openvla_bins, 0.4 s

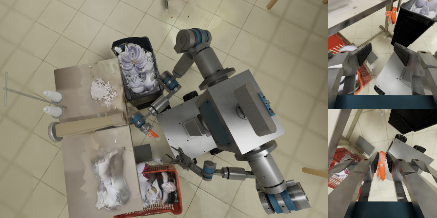R -112 158 1341, 0 15 99, 64 -76 12, 20. L 43 313 1302, -60 -25 76, 52 -84 13, 60. Base. Camera 1394, 0 -16 -99

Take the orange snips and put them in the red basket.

129 139 127 129 127 122 0 115 118 127 130 126 131 168 128 128 128
